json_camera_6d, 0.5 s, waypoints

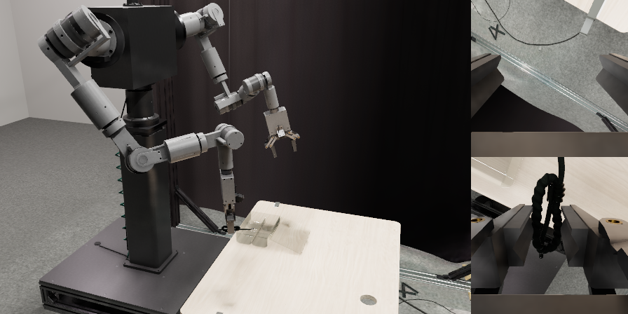R -18 244 1549, 6 94 35, 10 34 -93, 23. L 213 -16 1904, 26 84 47, -96 29 1, 74. Camera 860, 0 -94 -34
{"right": {"position": [-0.018, 0.244, 1.549], "rotation": [0.993, -0.091, 0.078, 0.105, 0.343, -0.934], "gripper": 0.023}, "left": {"position": [0.213, -0.016, 1.904], "rotation": [0.127, 0.451, -0.884, -0.956, 0.292, 0.012], "gripper": 0.074}}

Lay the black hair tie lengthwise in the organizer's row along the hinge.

{"right": {"position": [-0.022, 0.247, 1.550], "rotation": [0.993, -0.079, 0.084, 0.106, 0.338, -0.935], "gripper": 0.019}, "left": {"position": [0.164, 0.088, 1.827], "rotation": [-0.653, 0.609, -0.451, -0.568, 0.001, 0.823], "gripper": 0.074}}
